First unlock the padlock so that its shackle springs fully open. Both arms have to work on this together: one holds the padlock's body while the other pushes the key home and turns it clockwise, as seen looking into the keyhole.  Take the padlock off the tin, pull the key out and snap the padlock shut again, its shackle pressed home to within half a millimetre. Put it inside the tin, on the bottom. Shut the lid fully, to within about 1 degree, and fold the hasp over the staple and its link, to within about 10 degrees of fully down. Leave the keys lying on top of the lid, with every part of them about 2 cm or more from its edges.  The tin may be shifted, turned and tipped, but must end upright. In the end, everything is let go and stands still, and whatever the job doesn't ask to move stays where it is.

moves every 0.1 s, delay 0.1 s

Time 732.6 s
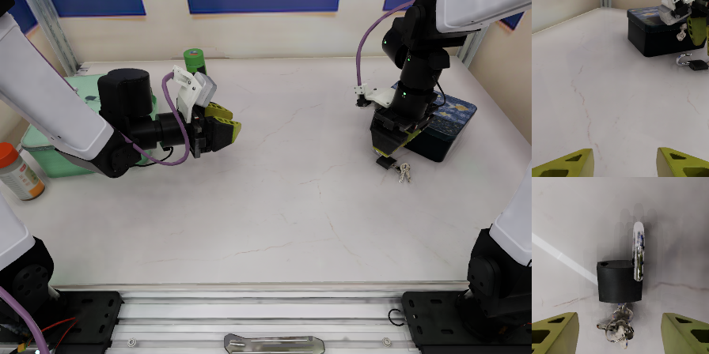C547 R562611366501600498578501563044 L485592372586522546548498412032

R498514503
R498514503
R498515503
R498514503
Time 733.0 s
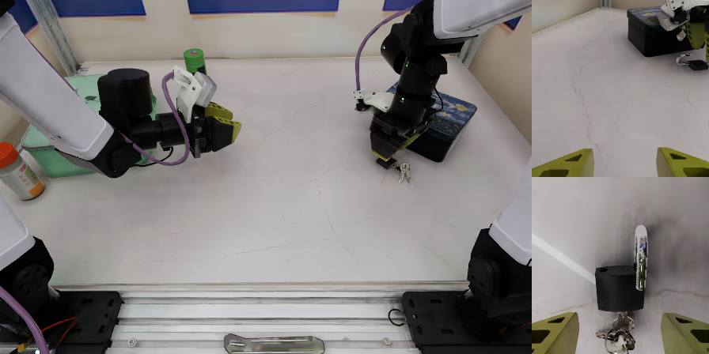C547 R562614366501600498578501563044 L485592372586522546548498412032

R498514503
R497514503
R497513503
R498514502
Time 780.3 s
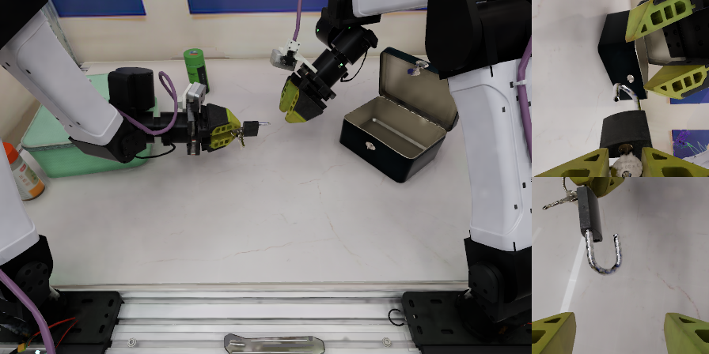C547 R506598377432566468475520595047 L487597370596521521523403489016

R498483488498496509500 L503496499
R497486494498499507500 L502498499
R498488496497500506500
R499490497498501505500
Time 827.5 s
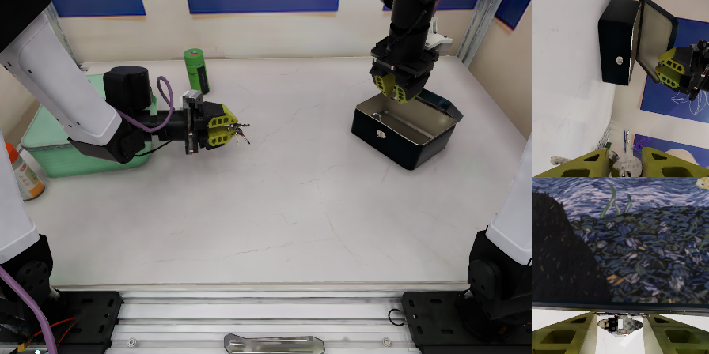C547 R559592376513599507560498420023 L486595371596517520514403518016

R488518489499500503490
R490515492500500503490
R491514493
R490516492
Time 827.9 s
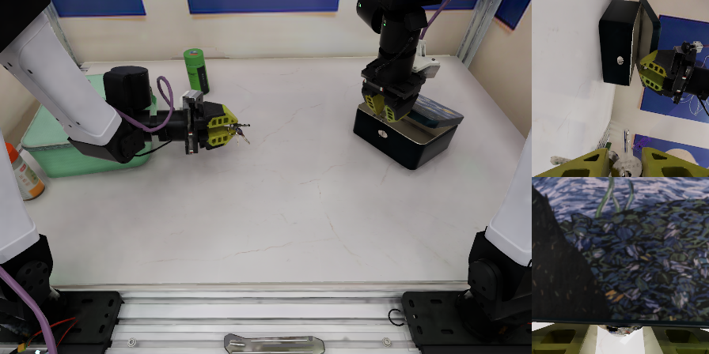C547 R557599374512599506558498419023 L486595371596517520514403518016

R491511493
R492509494502498499490
R493508495503498497490
R494508495504498495490
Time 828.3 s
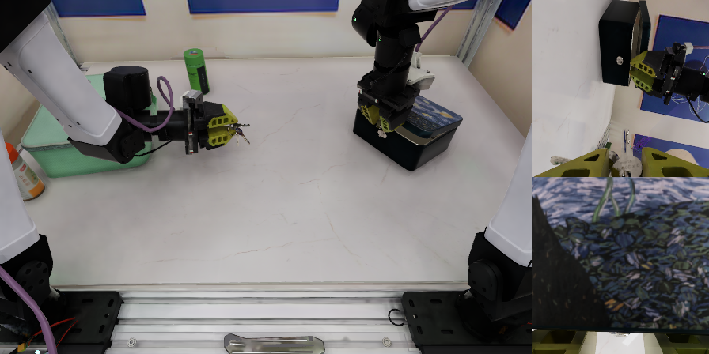C547 R556604373512599507558499418023 L486595371596517520514403518016

R496506497505498494490
R498505498506498494490
R499504498506498493490
R500502498505497494490
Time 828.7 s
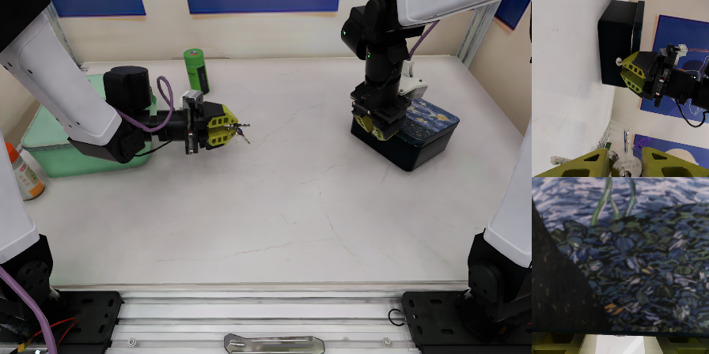C547 R555608373517598511557499418023 L486595371596517520514403518016

R500498498504497495490
R500496498503497497490
R500494498502498498490
R500494498502498498490
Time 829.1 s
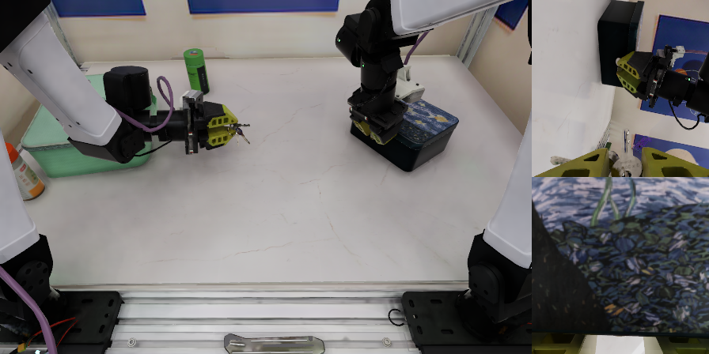C547 R555609373520597512558499418023 L486595371596517520514403518016

R500493498502498498490
R500493498502497498490
R500493498501498499490
R500493498
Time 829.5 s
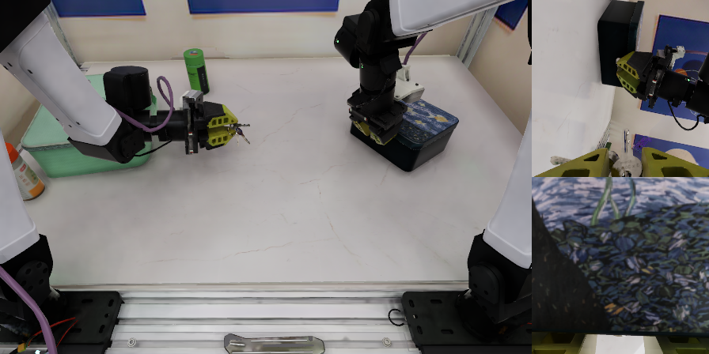C547 R555609373521597514558499418023 L486595371596517520514403518016

R500494499
R501495498
R501497498
R501499498
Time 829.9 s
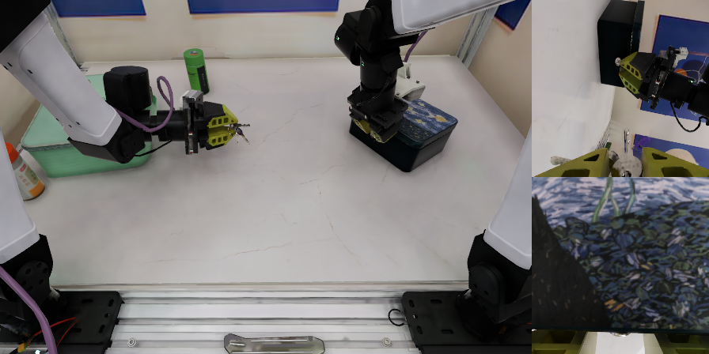C547 R554608373520597515558500419023 L486595371596517520514403518016

R501500498
R501500498
R501500498
R501500498
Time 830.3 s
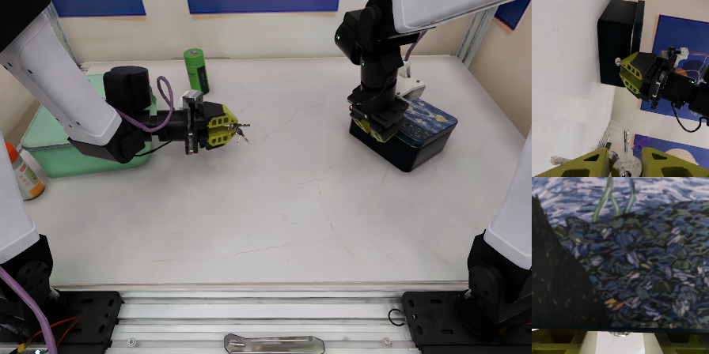C547 R555608373521597515558500419023 L486595371596517520514403518016

R500500498
hold
hold
hold
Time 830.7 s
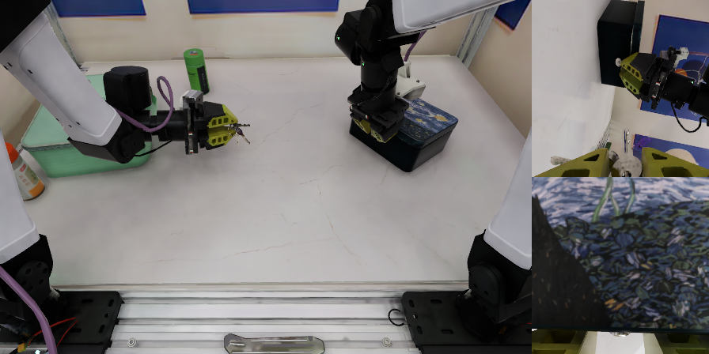C547 R555608372521597514559499419023 L486595371596517520514403518016

R500503500
R500506500
R500506500
R500509500
R500512500
R500512500
R499515500
R499517501
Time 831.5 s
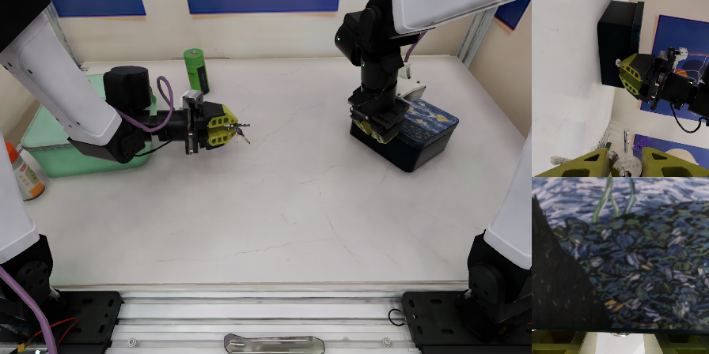C547 R555608372521597514559499419023 L486595371596517520514403518016

R499516502
R499518502
R499520502
R499519502
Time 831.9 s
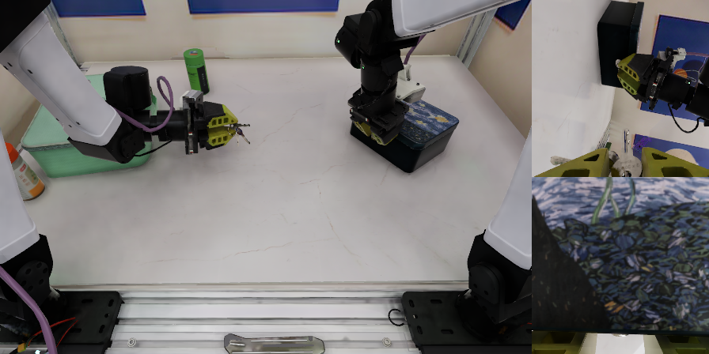C547 R555609372521597514559499419023 L486595371596517520514403518016

R499521502
R499522502
R499522502
R499520502
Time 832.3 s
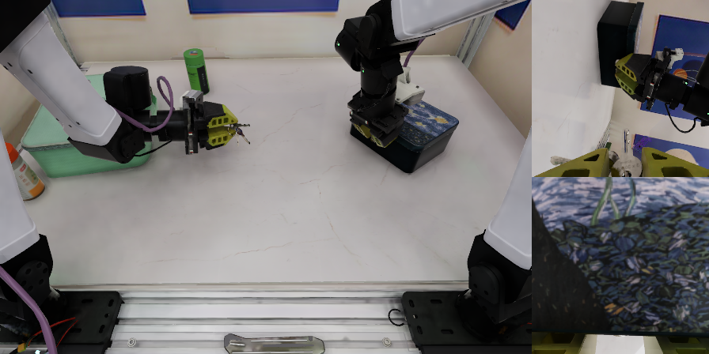C547 R555610372521597515559500419023 L486595371596517520514403518016

R499520502
R499520501
R499520501
R499520502
R499519500
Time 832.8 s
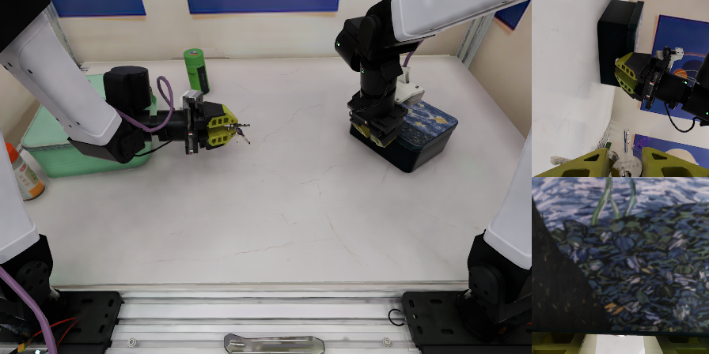C547 R555610373521596517559501419023 L486595371596517520514403518016

R500500500500500500490
R500500500
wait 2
R500501500500500500514
R500501500500500500513
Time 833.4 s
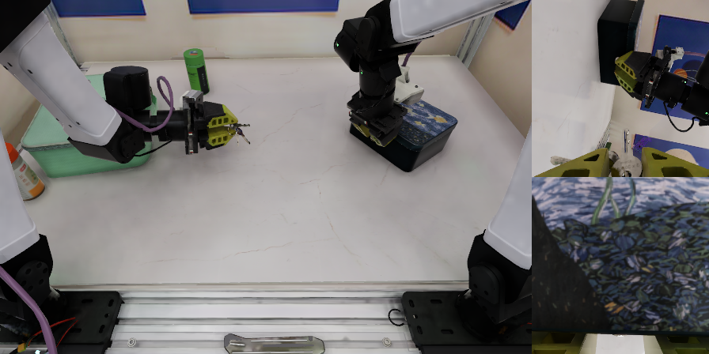C547 R555610373522596517559501419023 L486595371596517520514403518016

R500501500500500500512
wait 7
R496495498
R493491495
R492489494505500494495
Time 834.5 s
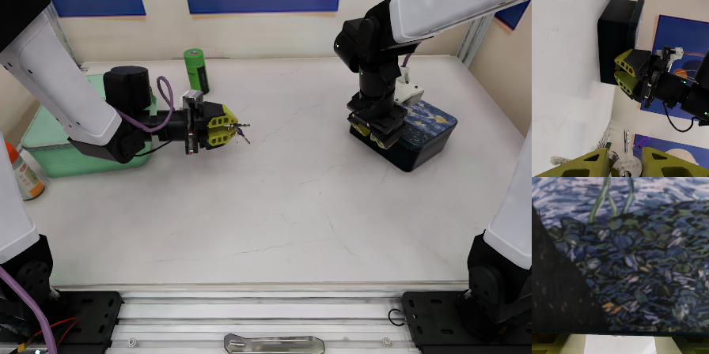C547 R555611373522596517560500420035 L486595371596517520514403518016

R492488493510501488495
R496489495517503479489
R500489498523504474492
R503487505529505471488
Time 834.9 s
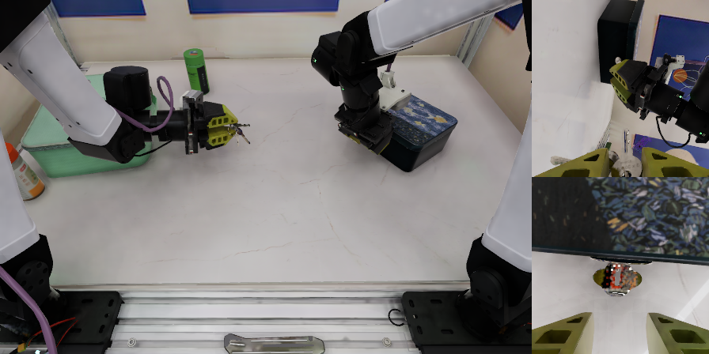C547 R550611368537590523564494423023 L486595371596517520514403518016

R505488510532506470492
R507490513529506474492
R509490513526506478500
R509487513521505487500
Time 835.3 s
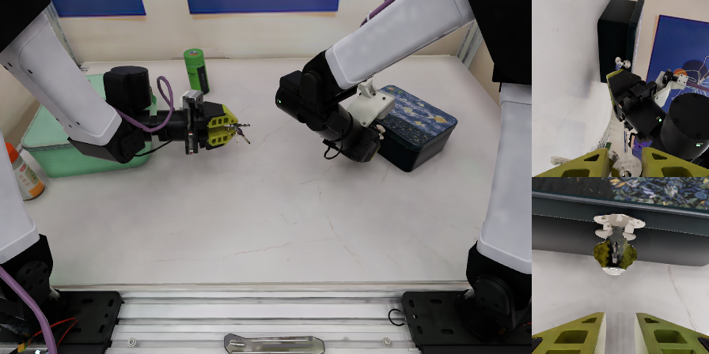C547 R551612368561568540561491421012 L486595371596517520514403518016

R507487511516504493500
R503488509512503497500
R501490507509502499500
R501492505508502499500
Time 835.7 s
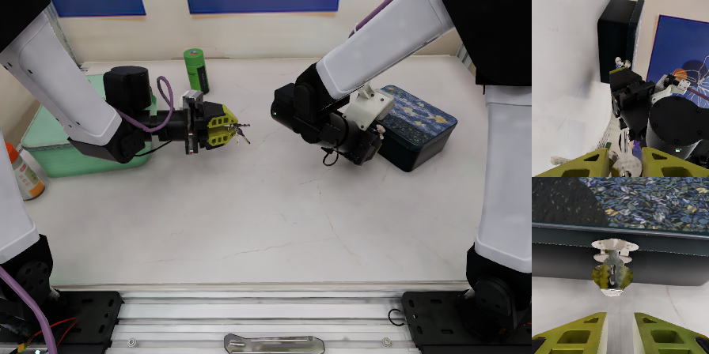C547 R552610370565563543559494420012 L486595371596517520514403518016

R500493505507501499500
R500494504505501500500
R500496502503500500500
R500498501
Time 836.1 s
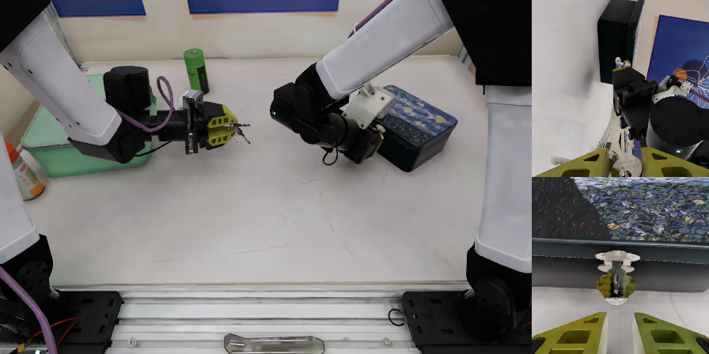C547 R553609371566560545559497419012 L486595371596517520514403518016

hold
hold
hold
hold
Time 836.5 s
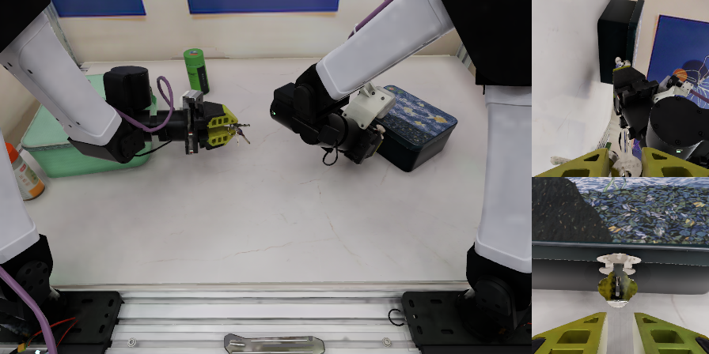C547 R553609371566560546559498419012 L486595371596517520514403518016

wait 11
R503499503
R506500506
R509502508
R509503509
R510503508
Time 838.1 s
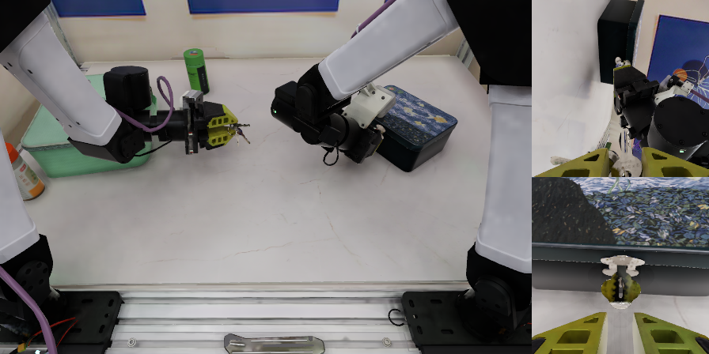C547 R553609372565560547560498420012 L486595371596517520514403518016

R509503508
R509503508
R508502507
R509502507
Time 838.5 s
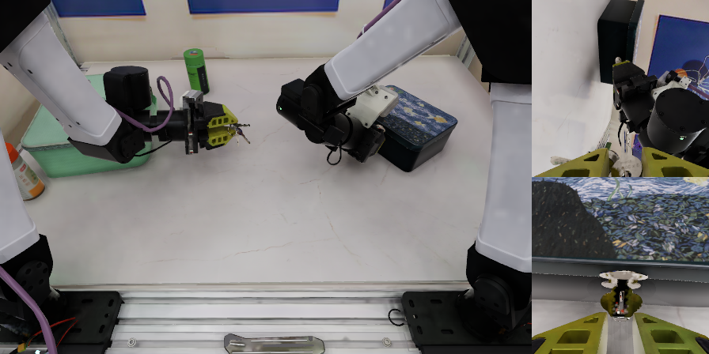C547 R555610373565560547560498420012 L486595371596517520514403518016

R509502507
R508502506
R507501505
R505501504
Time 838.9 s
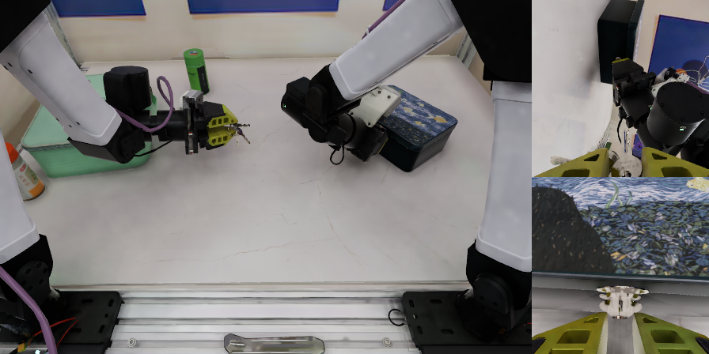C547 R556610374565560547560498420012 L486595371596517520514403518016

R504500503
R504500503
R505500503
R504500503
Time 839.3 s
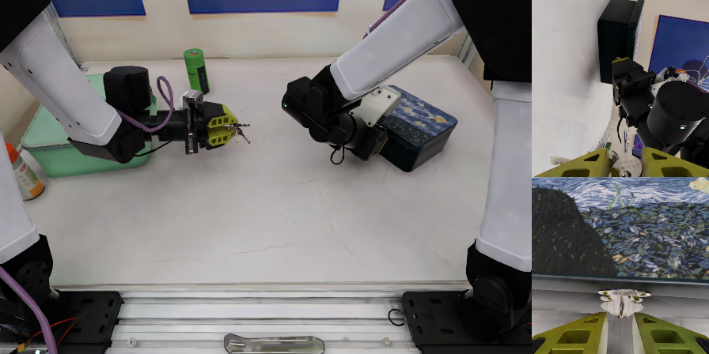C547 R557610374565560547560498420012 L486595371596517520514403518016

R502500502
hold
hold
hold
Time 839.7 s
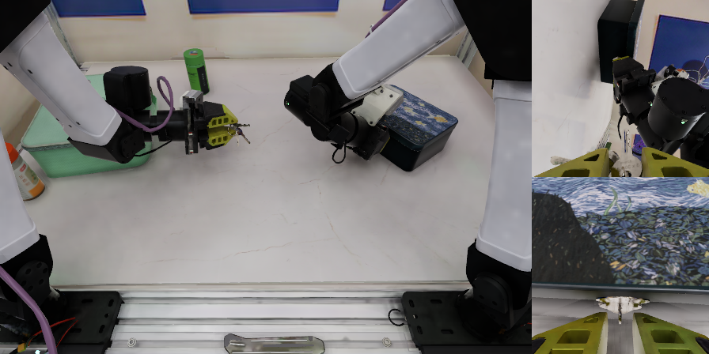C547 R558610375565560546559497420012 L486595371596517520514403518016

R495495496
R490490491
R490480484499499502522
R491471479497498503522
R498461474493496506517
R506457469489494507506
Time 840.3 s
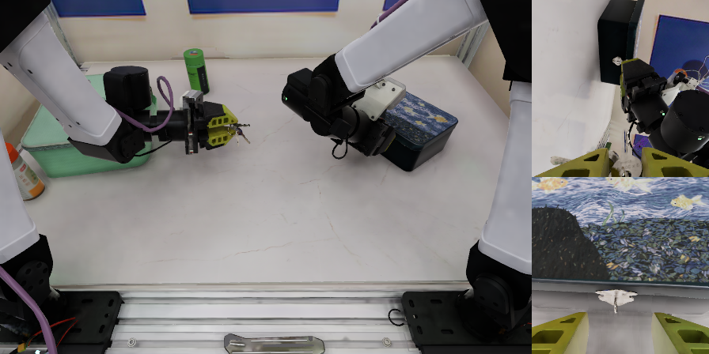C547 R556599371561562549561503421037 L486595371596517520514403518016

R516458463486492507500
R523462458482490505500
R531471455479489504500 L501497500
R534476454477489503500 L502494500
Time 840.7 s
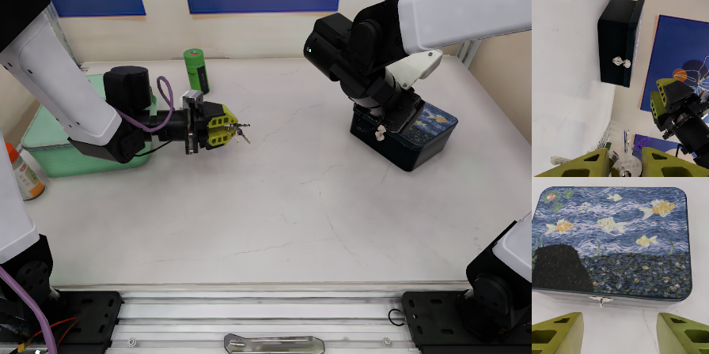C547 R560583364550570551566508425039 L486595371596517520514403518016

R538481454476487504500 L508486501508501505490
R538484454476486505500 L514478501516502510490
R541488458476484506500 L527468504526503516490
R540491462476482507500 L535464508531503519490
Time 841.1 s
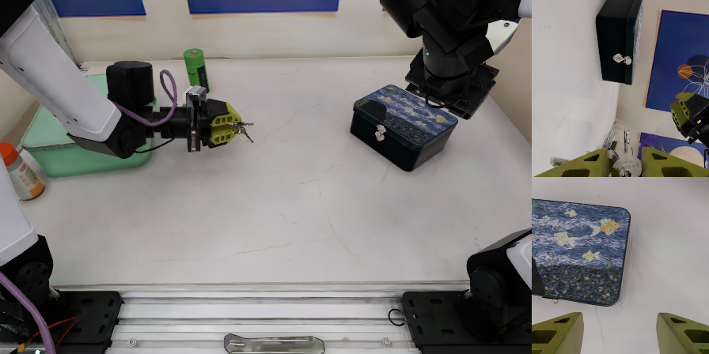C547 R578573350541580543570502429039 L492588370596521519521402501016

R541494471477480509500 L545473509532502522490
R538493479479478512500 L551485510530501524490
R532494490482476514500 L557495511529499524490
R524496497484474515500 L559498514528498523490
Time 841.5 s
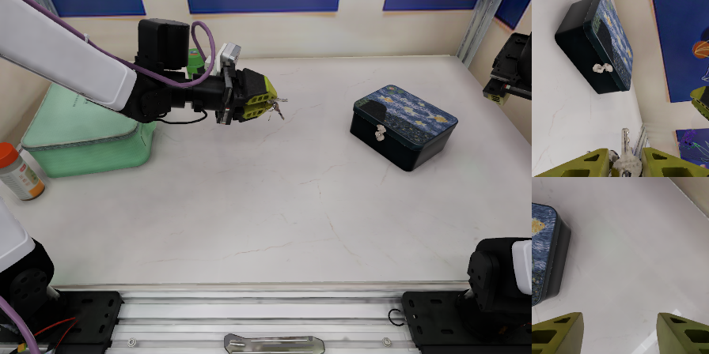C547 R596569342534589531573496431039 L509579370594528521534411471016

R513501505488476513500 L561505519528498523490
R506504508491480511500 L561514522526497523490
R496503508496484508500 L561518523525497523490
R493501508499489507500 L561518522526497523490
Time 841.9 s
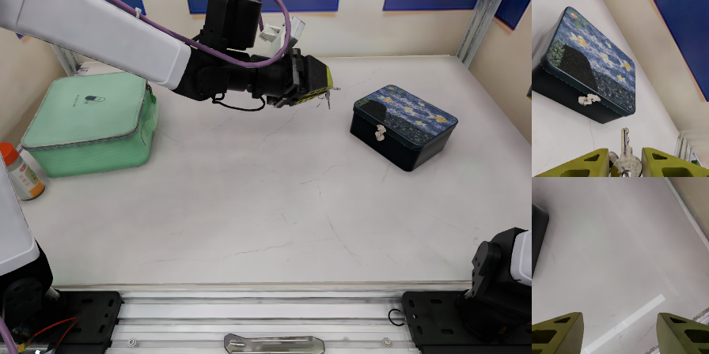C547 R604569341523594525582495443039 L533577372589536528545429446016

R491500507500493506500 L561517524527497522490
R492500507500495505500 L561518525528498522490
R493500507500496505500 L558522527529498523490
R493500507500497505500 L556525529530499524490
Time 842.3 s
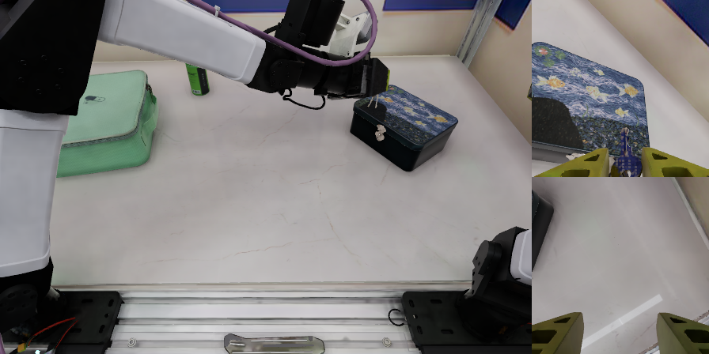C547 R603569341521594526585496447039 L557578376584539536552455427016

R494500506500498504500 L550528530532499526490
R496501503500499503500 L547530531533500527490
R497501501 L526527522523499522490
L507524514513498517490
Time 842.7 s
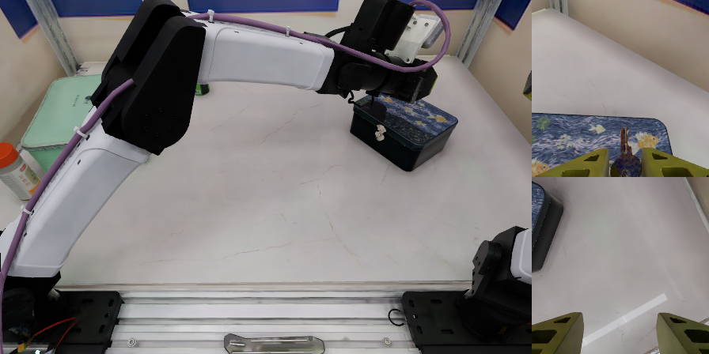C547 R602569343517595527586499448039 L576581383579539547555489417016

L492521508505497512490
L494512507503497507490
L496508507502497504490
L497507506502498503490
